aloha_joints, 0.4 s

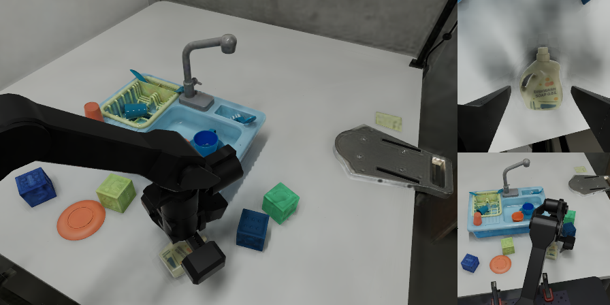R joints -25 145 100 -48 -2 2, 395 -181 35, -5 5 -100, -46 -89 -2, 82. Camera 204 -360 569, 62 28 -73, 43 -90 2
[-0.441, 2.538, 1.743, -0.846, -0.029, 0.038, 0.96]

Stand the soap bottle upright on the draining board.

[-0.442, 2.549, 1.728, -0.818, -0.028, 0.038, 0.95]
